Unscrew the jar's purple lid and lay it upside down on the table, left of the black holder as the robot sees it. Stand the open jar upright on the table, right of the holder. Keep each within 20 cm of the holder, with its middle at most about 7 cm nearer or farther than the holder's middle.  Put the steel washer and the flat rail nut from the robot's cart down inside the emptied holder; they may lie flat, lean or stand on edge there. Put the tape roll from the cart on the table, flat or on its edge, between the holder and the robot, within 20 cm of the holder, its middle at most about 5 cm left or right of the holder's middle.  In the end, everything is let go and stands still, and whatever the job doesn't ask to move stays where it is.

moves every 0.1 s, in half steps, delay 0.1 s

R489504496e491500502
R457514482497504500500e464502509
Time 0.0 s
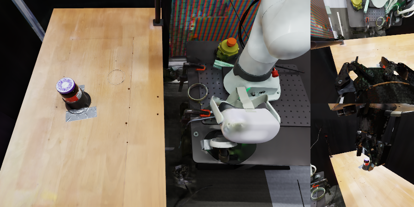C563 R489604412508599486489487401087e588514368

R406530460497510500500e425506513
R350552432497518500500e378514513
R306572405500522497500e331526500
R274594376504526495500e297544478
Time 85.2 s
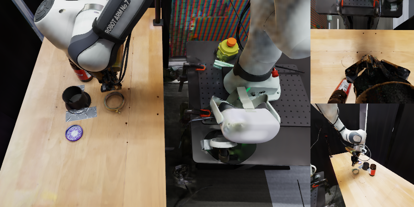C563 R465659347531595501500501400009e544528354

R393496500497496510491
R393496500497496510491
R393496500497496510491
R393494500497496510491
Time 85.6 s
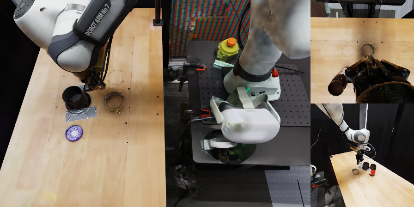C563 R450659347525597501500501400009e538533353

R392494498496496508491
R393494497496496508491
R393494497496496508491
R395496496496496508491
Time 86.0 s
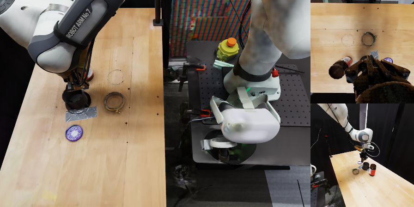C563 R435658347518598502500502400009e531539352

R399508495496496508491
R404522494496496505491
R431546494497496502491
R455564493
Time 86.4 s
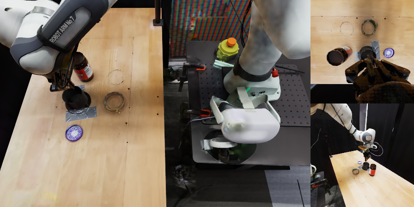C563 R422661347514599502500502400009e525547351

R481572494496496498491
R494570492496496501491
R502564493496494501491
R510556493496494501491
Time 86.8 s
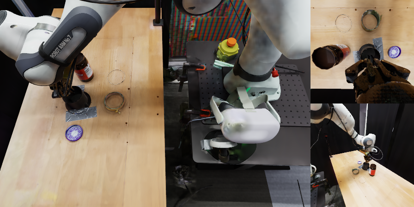C563 R421673347515599502500502400009e520553351

R514544492496496501491
R515536494494496502491
R512518493494496502491
R508504494494496502491
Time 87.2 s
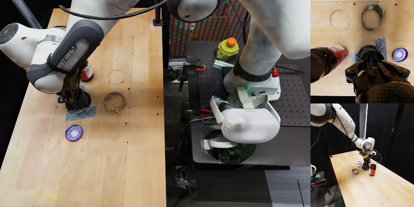C563 R423680347515599502500502400009e519556350

R505494494496496501491
R505492494496496501491
R505492494496496501514
R505492494496496501507
